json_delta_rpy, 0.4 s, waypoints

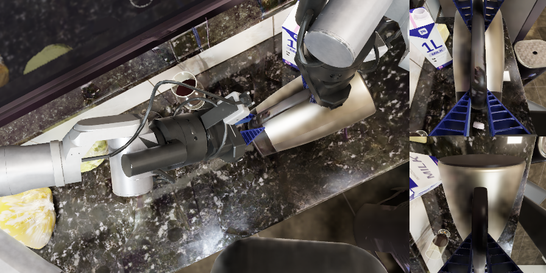R 403 -59 230, -2 6 -100, -89 -46 -1, 19. L 353 40 204, 35 -70 -62, -89 -46 2, 24. Camera 168 -10 984, 19 19 -96, 6 -98 -18

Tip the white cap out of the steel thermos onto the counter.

{"right": {"position": {"x": -6.9, "y": -5.7, "z": -6.6}, "rotation": {"roll": 14.5, "pitch": 8.2, "yaw": -2.2}, "grip": 0.00}, "left": {"position": {"x": 0.5, "y": -6.0, "z": 76.7}, "rotation": {"roll": 12.4, "pitch": 5.2, "yaw": -2.4}, "grip": 0.00}}
